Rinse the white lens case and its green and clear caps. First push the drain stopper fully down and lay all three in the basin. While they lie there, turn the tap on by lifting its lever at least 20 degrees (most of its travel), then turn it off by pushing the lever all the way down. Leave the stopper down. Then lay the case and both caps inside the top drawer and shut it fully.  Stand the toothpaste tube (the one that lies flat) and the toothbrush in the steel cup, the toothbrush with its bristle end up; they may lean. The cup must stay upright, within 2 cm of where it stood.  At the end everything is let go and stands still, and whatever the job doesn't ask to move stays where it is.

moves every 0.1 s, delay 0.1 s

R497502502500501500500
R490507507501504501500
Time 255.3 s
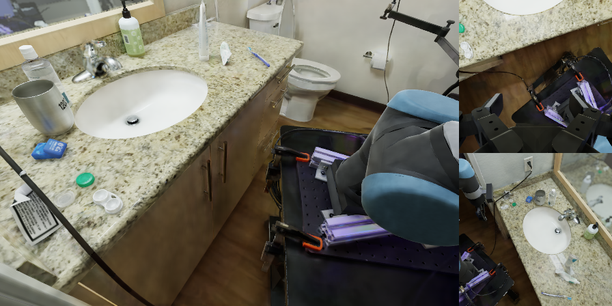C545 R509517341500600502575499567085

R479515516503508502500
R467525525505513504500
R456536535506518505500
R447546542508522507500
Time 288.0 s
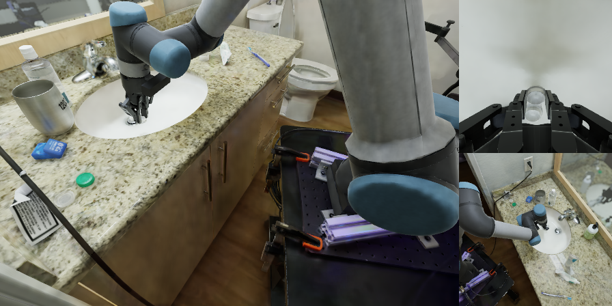C545 R438613398483598507462500408024

R503528528
R502517515
R501510507
R501506503
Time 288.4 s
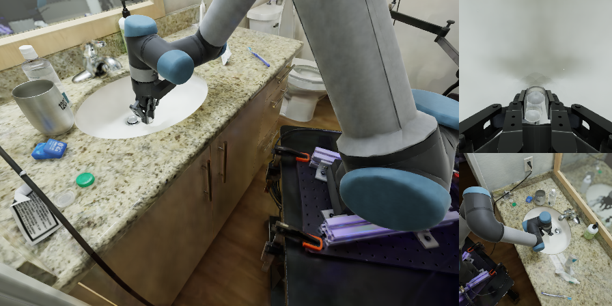C545 R439620407483598506463499407024

R500504501
R500502500
hold
hold
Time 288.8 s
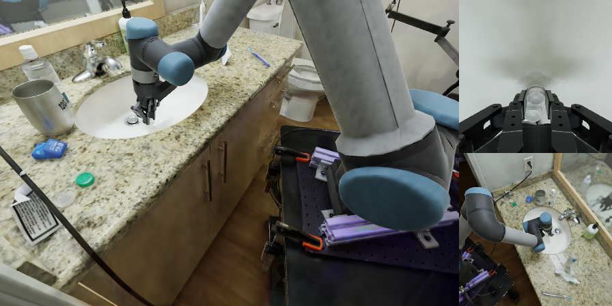C545 R439622408483598506463499407024

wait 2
R500505499
R500511499
R500516499
R500516499
R501514499
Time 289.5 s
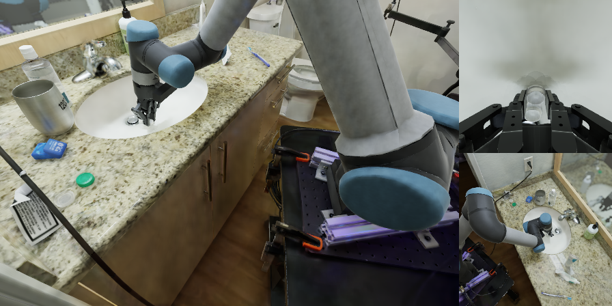C545 R439624408483598506463499407024

R501511499
R501508499
R501506499
R501504499
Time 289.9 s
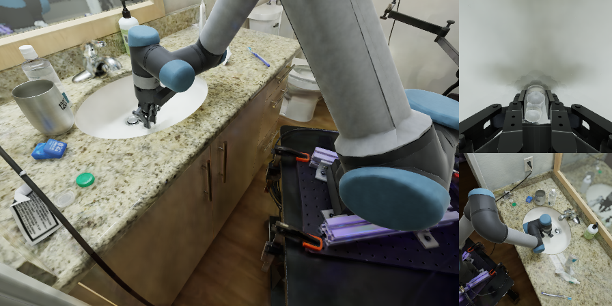C545 R439626408483598506463499407024

R501503499
R501502499
R501501499500500499516
R501500499500500499516
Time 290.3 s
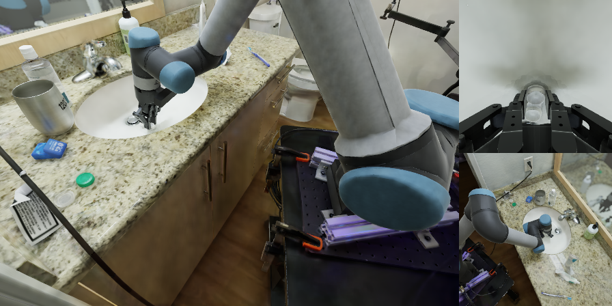C545 R439627408483598506463499407024

R501499499500500499516
R500499500500500500516
R500495500500500500508
R499491500
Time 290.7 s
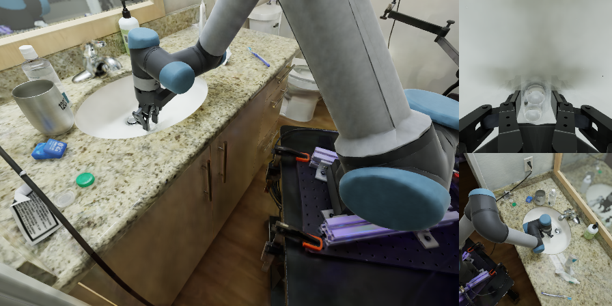C545 R439627408483598506463499407040

R499485501
R499480501
R499480501
R499477501
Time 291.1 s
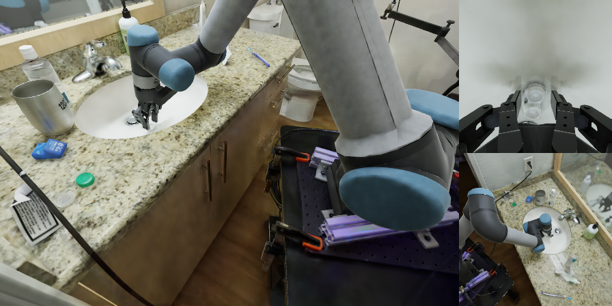C545 R439625407484599505463499407039

R499476501
R499478501
R499477501500500501506
R499475501500500501506
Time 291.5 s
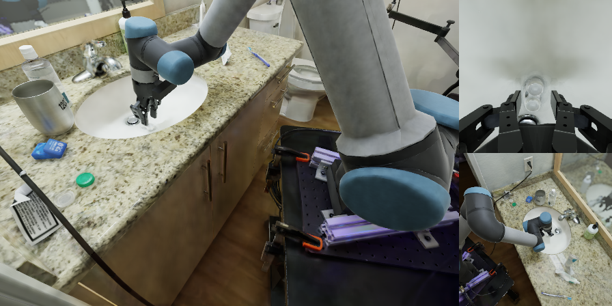C545 R439621407484599505463499407039

R499474501500500501506
R499472502501500501506
R499471502
R498471502
